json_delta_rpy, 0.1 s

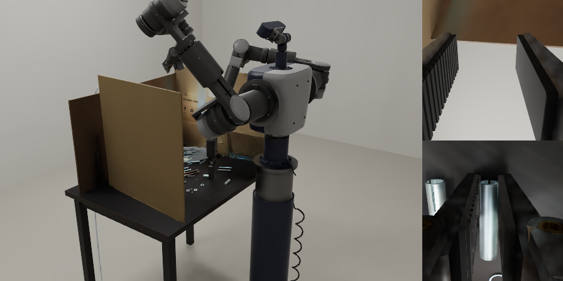R 356 -30 21, -3 7 -100, -47 88 7, 10. L 511 58 545, 68 -50 -53, 43 87 -26, 33. Camera -712 1445 870, 55 -76 -34, -81 -59 0

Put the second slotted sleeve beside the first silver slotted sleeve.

{"right": {"position": {"x": 0.5, "y": 2.1, "z": 0.8}, "rotation": {"roll": 0.0, "pitch": -0.1, "yaw": 0.2}, "grip": 0.35}, "left": {"grip": 0.46}}
